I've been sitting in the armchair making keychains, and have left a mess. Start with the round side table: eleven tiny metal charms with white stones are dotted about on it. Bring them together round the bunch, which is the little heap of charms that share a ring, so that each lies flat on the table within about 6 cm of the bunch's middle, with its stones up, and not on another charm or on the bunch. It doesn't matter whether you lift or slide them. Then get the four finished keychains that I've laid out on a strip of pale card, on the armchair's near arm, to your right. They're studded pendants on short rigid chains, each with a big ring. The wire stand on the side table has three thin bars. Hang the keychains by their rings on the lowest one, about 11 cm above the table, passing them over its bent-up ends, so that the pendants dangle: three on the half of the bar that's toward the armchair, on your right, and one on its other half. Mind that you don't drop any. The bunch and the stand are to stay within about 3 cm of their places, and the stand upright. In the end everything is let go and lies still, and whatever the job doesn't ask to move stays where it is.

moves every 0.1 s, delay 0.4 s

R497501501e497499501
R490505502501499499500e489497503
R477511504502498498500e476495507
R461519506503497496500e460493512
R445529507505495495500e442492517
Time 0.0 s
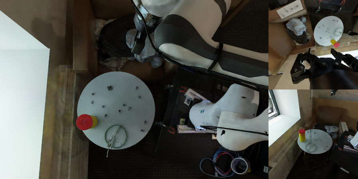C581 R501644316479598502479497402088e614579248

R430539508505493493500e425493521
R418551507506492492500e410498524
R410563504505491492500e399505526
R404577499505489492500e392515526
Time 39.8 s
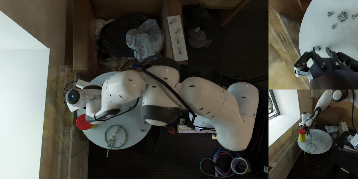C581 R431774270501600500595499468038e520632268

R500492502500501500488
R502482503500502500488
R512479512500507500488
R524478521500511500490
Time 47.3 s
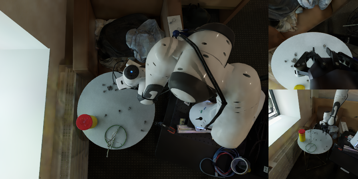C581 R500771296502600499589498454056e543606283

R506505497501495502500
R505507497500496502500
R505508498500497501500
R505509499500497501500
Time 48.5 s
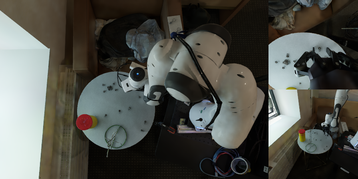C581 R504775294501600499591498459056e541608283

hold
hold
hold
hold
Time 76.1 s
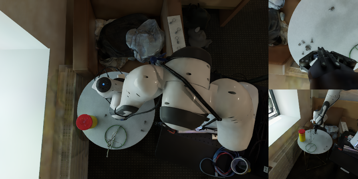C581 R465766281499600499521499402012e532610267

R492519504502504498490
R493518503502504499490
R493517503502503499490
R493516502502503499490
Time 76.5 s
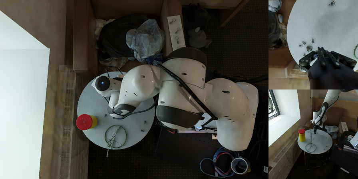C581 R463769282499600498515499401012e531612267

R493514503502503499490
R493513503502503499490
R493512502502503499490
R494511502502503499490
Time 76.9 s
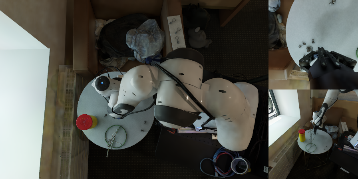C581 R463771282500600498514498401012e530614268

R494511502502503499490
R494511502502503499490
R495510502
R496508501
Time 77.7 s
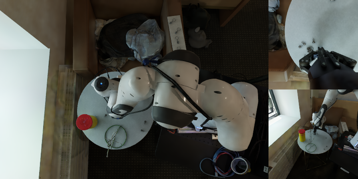C581 R462774283501600500512500401012e528616267

R502498501
R502498500
R501498500
R501498500
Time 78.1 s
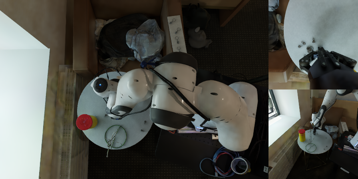C581 R461774283501600500511500401012e527617266

R501498500
R501498500
R501498500
R501498500
R501498500
R501498500
R501498500
R501498500
R501498500
R501498499500500500514
R501498499500500500513
R503488499500502500513
R505478498500504500500
R519476497500512500500
R534478496500519500500
R548485495500524500527
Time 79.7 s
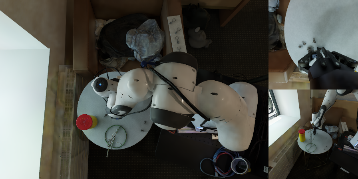C581 R461774283501600500511500401025e528616266

R554491495501526500527
R555495495501527501530
R554497495502528501517
R552496495502528501500
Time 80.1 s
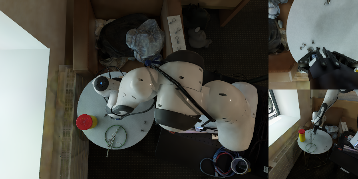C581 R467768283502600499497499400026e531611266

R551496496502528501500
R550495496503527501500
R550494496503527502500
R547495496503526502500
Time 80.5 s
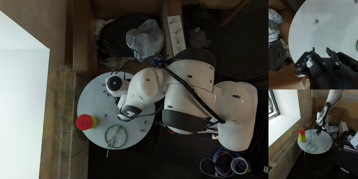C581 R483769281502600498470498405056e535606265

R541495495502524502500
R534495495501520502500
R522501497501517502500
R514505500501515502500
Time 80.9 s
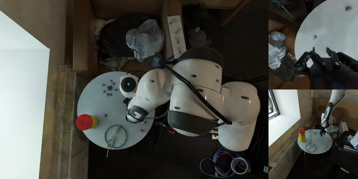C581 R498769281502600499446500416056e537603264

R507508501501513502500
R503511501501511502500
R501511501502508502500
R500513501502505502500
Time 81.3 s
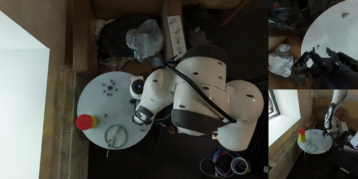C581 R507769279502600499432500427056e539602265

R499515500502503501500
R499515500501503501500
R497516501501502501500
R495516501501502502500
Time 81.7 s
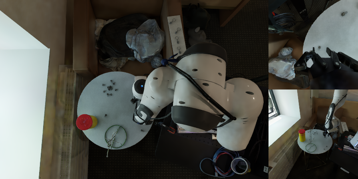C581 R509770279502600499427500432056e539602267

R494514502501502502500
R493512502501502502500
R493511503
R492509503
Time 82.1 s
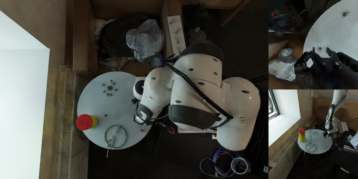C581 R510772279502600499426501432056e537604267

R492509502
R493509502
R494509501
R497507501
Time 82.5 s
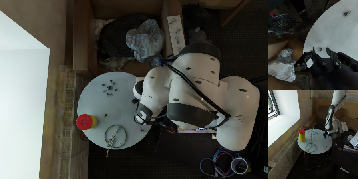C581 R510773279502600498426500433056e536605268

R498504501
hold
hold
R500497500
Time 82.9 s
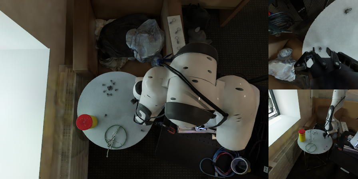C581 R508775279500600499426500433056e535607269

R501497499
R501497499
R501497499
R501497500
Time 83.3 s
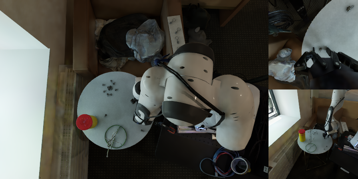C581 R508776279500600499425500434056e534608269

R501497500
R501497500
R501497500
R501497500
R501497500
R501497500
R502497500
R502498499
R503498499
R502499499
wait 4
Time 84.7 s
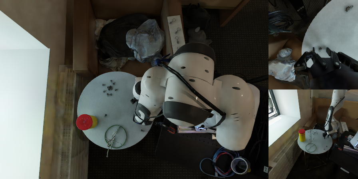C581 R508775279500600499425500434056e535608269

R500501500500500500474
R500502500500500500474
R500501500500500500460
R500501500500500500472
R500501500500500500470
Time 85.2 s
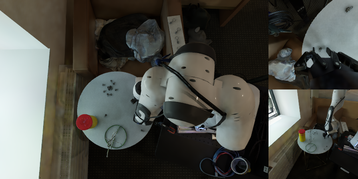C581 R508775279500600499425500434055e535607269

R500502500500500500483
R499492500500501500488
R498483501500502500488
R488479505500506500488
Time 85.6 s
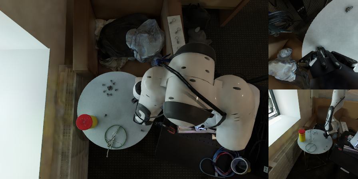C581 R508775279500600499425500434011e535607269

R478476510500510500490
R468481515501513499490
R460488518501514500490
R455496520501514500490
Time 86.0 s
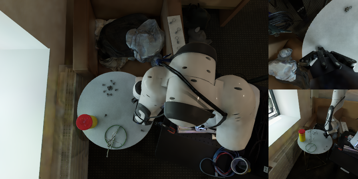C581 R507773280500600499424499435011e536606268

R453502521501514500490
R454506524501515499490
R454509526502515499490
R454512526502515499490
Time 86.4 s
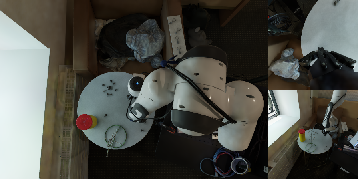C581 R499767283500600499416499446011e538602264

R453515526502514499490
R465516521502510499490
R467517521503509499490
R470516521503509499490
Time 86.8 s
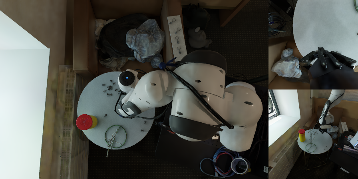C581 R487764288500600498409499460011e537603261

R471515520503509499490
R476514517502506499490
R480517516502505499490
R483520515503505499490
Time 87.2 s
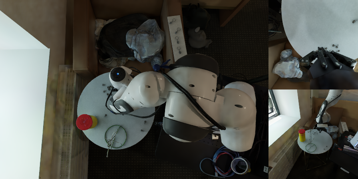C581 R479765292499600497405499470011e534606260

R485522514503505499490
R486522513503504498490
R488520512503503498490
R490520512503502499490
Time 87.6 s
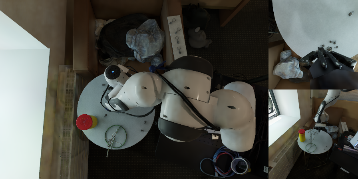C581 R474766294499600497403498476011e531609260

R492520511503501499490
R493518510
R493518510
R493517510
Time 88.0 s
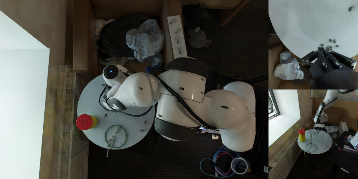C581 R472769295500600497402499480011e529612260

R493515510
R493514510
R493513510
R493512509
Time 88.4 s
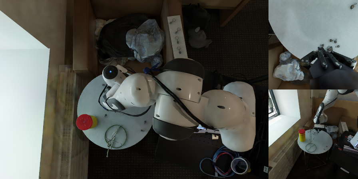C581 R472771295500600497402500480011e528613260

R494512509
R495509508
R497506505
R498502502
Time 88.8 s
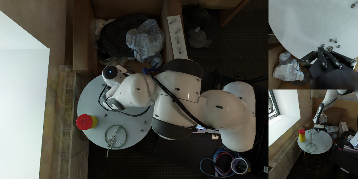C581 R471772295500600497402500480011e527615260

R500498499
R501498499
R502498499
R502498499
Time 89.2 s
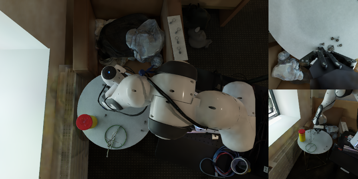C581 R470775297501600500402500480011e525618260

R502498499
R502498499
R502498499
R502498499
R502498499
R502498499
R502498499
R502498499
R502498499
R502498499
R502498499
R502498499
R502498499
R501498499
R499498500
R498498500
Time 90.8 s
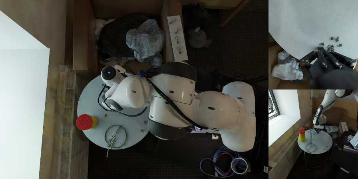C581 R470775297501600500402501480011e525618259

R498499500
hold
hold
hold
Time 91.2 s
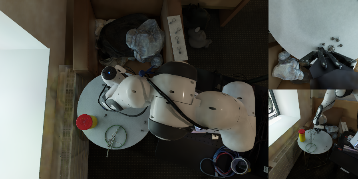C581 R471774297501600500402501480011e526617259

hold
R500500500500500500514
R500500500500500500513
R501490498500498500513
R502480497500497500500
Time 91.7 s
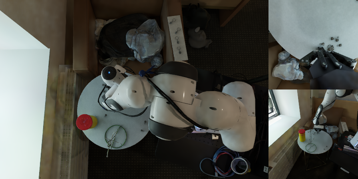C581 R470774297500600500402500480011e526617259

R509478485500492500500
R517478473500486499500
R524484462500482499526
R527490457500479499526
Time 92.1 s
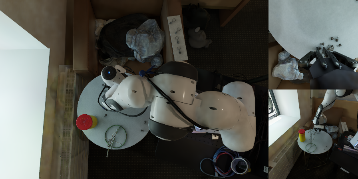C581 R470773297500600500402500480025e527616259

R528494456501478499530
R529496458501478499517
R528497459502478500505
R527497460501478500500
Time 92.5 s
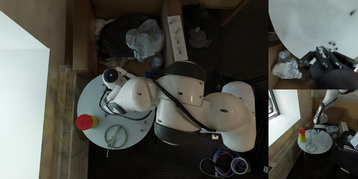C581 R474768288500600498405499470039e530610256

R526496460501478500500
R526495460501478500500
R525495460501478500500
R525495459501478500500
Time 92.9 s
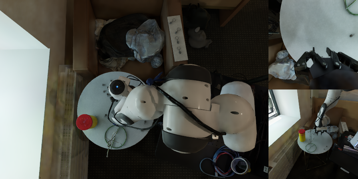C581 R482769275500600499412500453056e532606253

R524495459501478500500
R524496459501478500500
R524496459501478500500
R524496458501478500500
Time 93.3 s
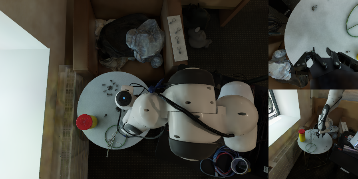C581 R490769263501600499422500438056e535604250

R524496458500478501500
R523495458500478501500
R523495458500478501500
R523495459500478500500
